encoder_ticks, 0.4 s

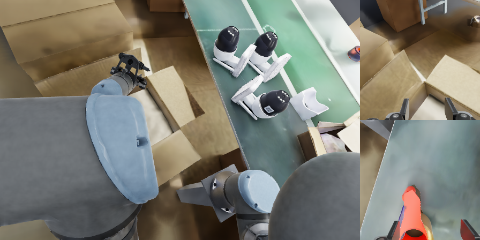R joints -202 -67 -129 -74 89 -123, -239 -516 196, -1 0 -100, 19 -98 0, 78. L joints -106 -125 -120 21 74 24, 581 -108 65, 59 -46 -67, -69 -71 -12, 48. Camera 133 44 736, 26 -33 -91, -41 -89 21
-245,1288,584,1205,3066,653,78,842,627,680,2288,2886,2322,48

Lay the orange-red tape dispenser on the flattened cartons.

-338,1202,543,1328,3072,565,78,918,618,715,2218,2890,2362,48
